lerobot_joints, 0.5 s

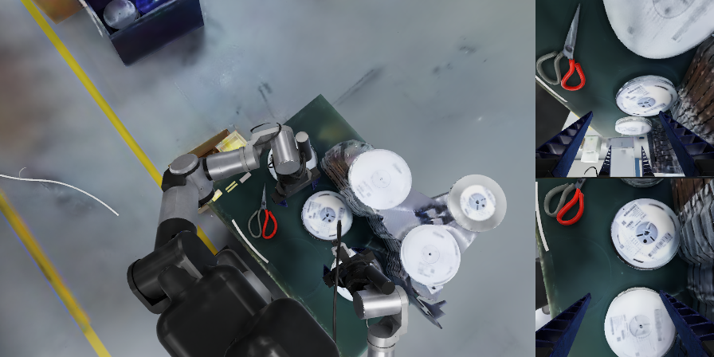R joints -29 -36 30 -118 -52 89 -117, 306 -75 123, 8 42 -90, 98 -18 0, 103. L joints -31 41 -18 -95 69 93 -22, 346 155 122, -7 -37 -93, 99 -16 0, 103. Camera 186 140 1320, 10 11 -99, 74 -67 0
{"right_j1.pos": -28.5, "right_j2.pos": -36.3, "right_j3.pos": 30.4, "right_j4.pos": -118.2, "right_j5.pos": -52.1, "right_j6.pos": 89.1, "right_j7.pos": -116.9, "right_grip.pos": 99, "left_j1.pos": -31.4, "left_j2.pos": 40.9, "left_j3.pos": -17.8, "left_j4.pos": -95.4, "left_j5.pos": 69.0, "left_j6.pos": 93.2, "left_j7.pos": -21.9, "left_grip.pos": 99}

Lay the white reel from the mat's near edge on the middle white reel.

{"right_j1.pos": -28.8, "right_j2.pos": -38.4, "right_j3.pos": 31.5, "right_j4.pos": -119.8, "right_j5.pos": -53.2, "right_j6.pos": 88.2, "right_j7.pos": -114.9, "right_grip.pos": 100, "left_j1.pos": -31.0, "left_j2.pos": 42.7, "left_j3.pos": -18.9, "left_j4.pos": -97.5, "left_j5.pos": 70.5, "left_j6.pos": 92.1, "left_j7.pos": -23.2, "left_grip.pos": 100}
